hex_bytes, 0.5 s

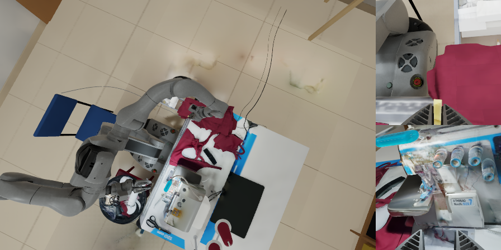R -284 1023 -364, 86 50 -5, -19 24 -95, 33. L 15 1140 146, -43 90 -1, 41 21 89, 8. Camera 1206, 0 100 7, 100 0 0

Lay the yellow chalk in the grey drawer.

800800800800800800B80AA19E199E8A890B845F30
